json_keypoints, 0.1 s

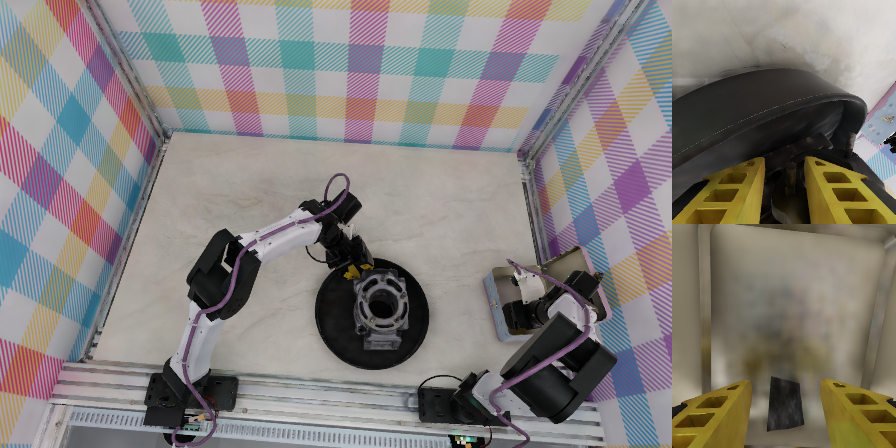R 221 -461 26, 29 2 -96, 22 -97 4, 44. L 292 -69 66, -24 -57 -79, 29 -82 50, 25. Camera -90 -10 1000, 48 1 -88, 5 -100 1
{"right": {"points": [186.6, -463.2, 140.5, 213.8, -429.5, 24.2, 227.9, -491.6, 27.0]}, "left": {"points": [320.9, -0.7, 160.3, 298.3, -87.2, 77.3, 285.4, -50.8, 54.9]}}

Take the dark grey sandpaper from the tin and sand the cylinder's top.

{"right": {"points": [187.8, -463.2, 134.5, 210.7, -429.7, 17.0, 225.0, -492.3, 19.6]}, "left": {"points": [321.2, -1.9, 162.3, 297.9, -88.0, 79.0, 285.2, -52.0, 57.0]}}
